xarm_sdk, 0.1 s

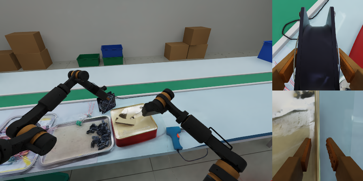R 632 -79 79, 48 17 -86, 30 -95 -2, 20. L 760 219 107, 44 -39 -81, -66 -75 0, 46. Base. Camera 55 0 628, 83 2 -55, 2 -100 0
right.set_servo_cartesian([631.9, -79.1, 78.6, -179.0, -30.7, 16.9])
right.set_gripper_position(237)
left.set_servo_cartesian([760.3, 219.5, 107.2, -179.9, -35.9, -41.5])
left.set_gripper_position(547)
base.move(0.0, 0.0, 0.0)

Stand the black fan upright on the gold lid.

right.set_servo_cartesian([632.1, -79.2, 78.8, -179.0, -30.8, 16.9])
right.set_gripper_position(235)
left.set_servo_cartesian([760.8, 219.3, 108.9, -179.9, -36.0, -41.6])
left.set_gripper_position(18)
